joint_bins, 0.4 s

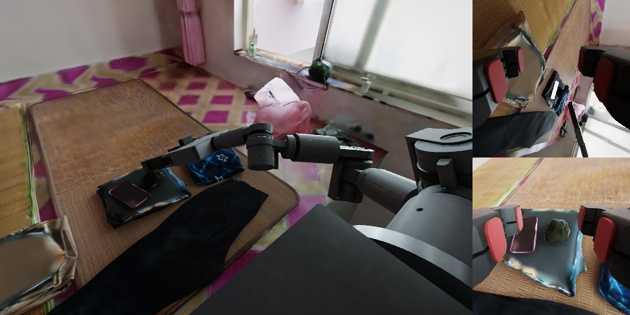R joints 146 -57 26 96 28 -49 -125, 798 -231 158, 78 36 -52, 29 -93 -21, 106. L joints -125 -46 84 -79 -82 81 -47, 741 484 243, 64 -58 -50, 37 -34 87, 106. Torso joints 423. Base. Head -40 40. Camera 120 -37 705, 59 -49 -64, -64 -77 0

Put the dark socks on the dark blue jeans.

121 145 147 167 135 101 127 255 128 128 128 128 128 128 128 255 128 128 128 128 128 128
